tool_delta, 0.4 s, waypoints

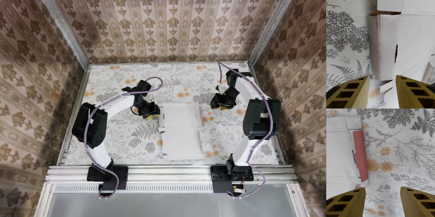R 270 848 492, -27 96 -3, 96 27 5, 43. L -72 867 463, 45 89 1, 89 -45 8, 30. Camera 946, -3 86 50, 100 3 0

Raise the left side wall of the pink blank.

R501493506496497476457 L502494511522502499470
